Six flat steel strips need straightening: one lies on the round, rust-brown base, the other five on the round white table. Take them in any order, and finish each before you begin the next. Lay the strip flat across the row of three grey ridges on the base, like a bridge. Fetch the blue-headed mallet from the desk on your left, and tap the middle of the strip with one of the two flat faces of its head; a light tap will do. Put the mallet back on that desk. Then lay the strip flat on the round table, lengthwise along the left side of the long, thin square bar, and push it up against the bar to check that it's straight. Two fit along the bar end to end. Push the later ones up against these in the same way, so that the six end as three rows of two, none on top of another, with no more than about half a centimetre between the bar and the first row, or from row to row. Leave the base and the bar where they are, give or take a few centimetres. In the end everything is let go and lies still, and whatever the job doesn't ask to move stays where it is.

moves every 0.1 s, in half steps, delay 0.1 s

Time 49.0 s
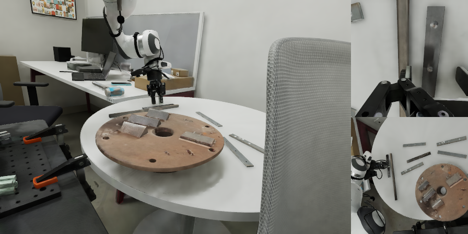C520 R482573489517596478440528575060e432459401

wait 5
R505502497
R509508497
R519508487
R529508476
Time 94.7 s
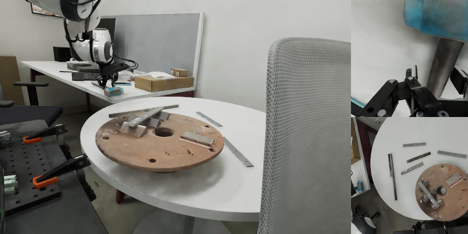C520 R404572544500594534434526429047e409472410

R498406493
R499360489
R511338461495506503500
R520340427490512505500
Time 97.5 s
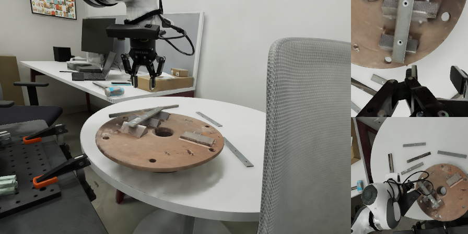C520 R478535402503600504403502524047e405398339

R514492370491524508500
R502494399492518506500
R486496434494510504500
R477498456494506504500
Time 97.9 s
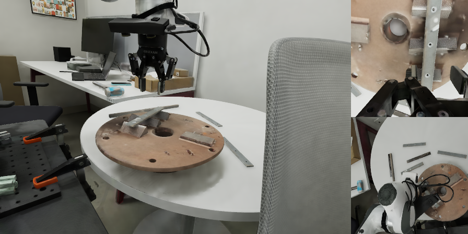C520 R485533386502600502406501535047e404397335

R472500470496504505500
R472500472497502503500
R472500472
R472500472
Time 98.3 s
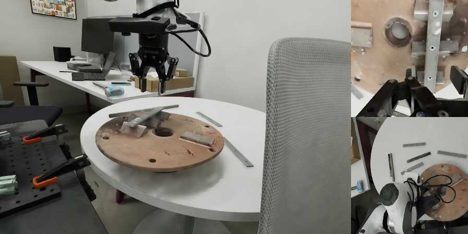C520 R485533384501600502407501536047e404397335

R475498475
R482496484
R491496491
R496498499
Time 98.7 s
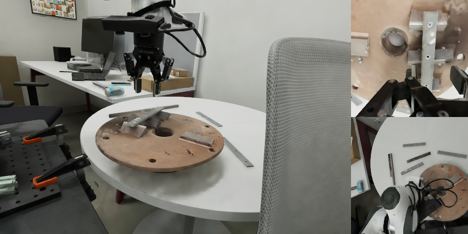C520 R482533381500600501407500537047e401397333

hold
R503502503
R503504503
R506504502
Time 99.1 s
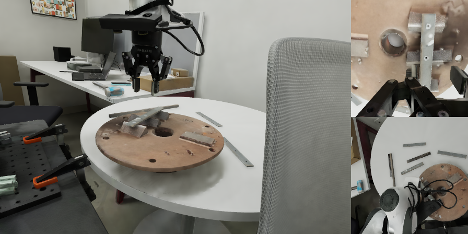C520 R481533381500600500407500537047e400397333

R506504502
R505502504
R503502503
R503502503
R503502503
R505524504
R505544504
R505562504
R504574506
R505570504
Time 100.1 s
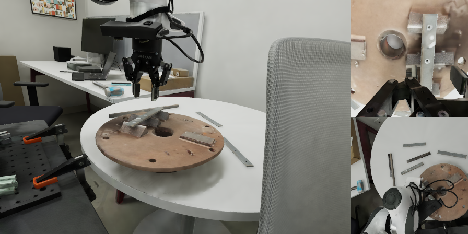C520 R481538381499600500407499537047e404397335

R503562503500500500500
R503548503
R504536501
R507524504
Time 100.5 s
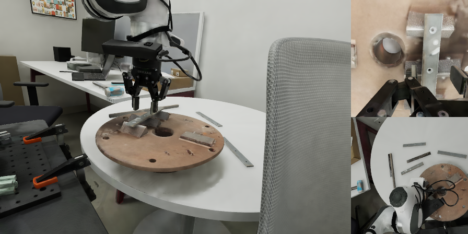C520 R481547381498600499407498536047e412399339

R507518504
R508514503
R508512503
R508508503
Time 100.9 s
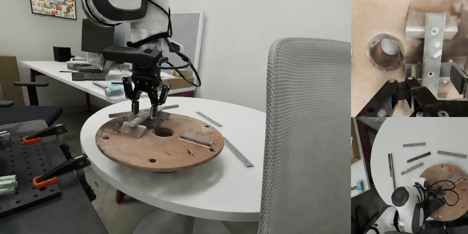C520 R481550381498600499407498536047e414400341

R508504503
R508502503
R508500503
R506500502501502496460
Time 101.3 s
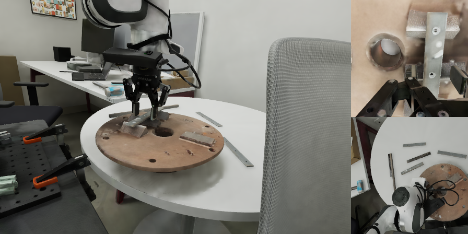C520 R481550381498600500407499536047e415400341

R502500501501502498460
R500502500501502498460
R498502499500502500466
R498502499500502500476
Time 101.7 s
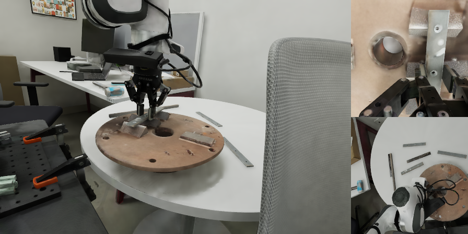C520 R482550381499600500407499536024e416400341

R496502499500502500476
R496502499500500500476
hold
hold
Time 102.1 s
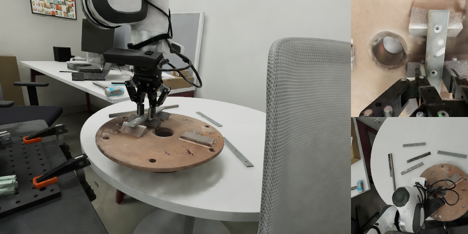C520 R482550381500600500407500536024e415400341

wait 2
R496476499
R496452499
R487420519499504497490
R477390537497508497490
R453404584494516492490
R434430623493522489490
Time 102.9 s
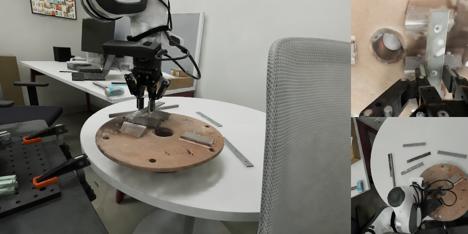C520 R481544384500600499408501539024e411399340

R415466655489526488490
R406496669487530487490
R410510677487534487490
R417520681487536489490
